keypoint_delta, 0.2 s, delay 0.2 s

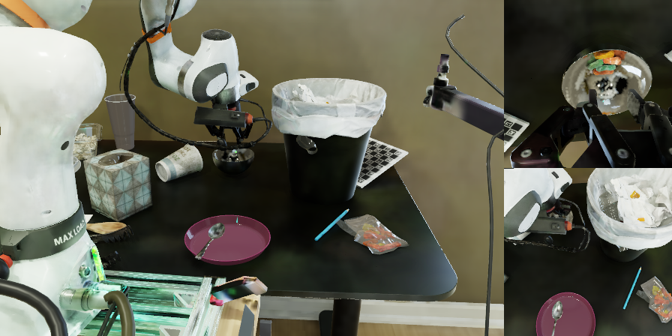R -58 460 1238, 7 92 38, -98 -1 19, 39. Camera 562, 0 40 92, 100 0 0

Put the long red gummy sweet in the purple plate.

R501509498498496509506497506
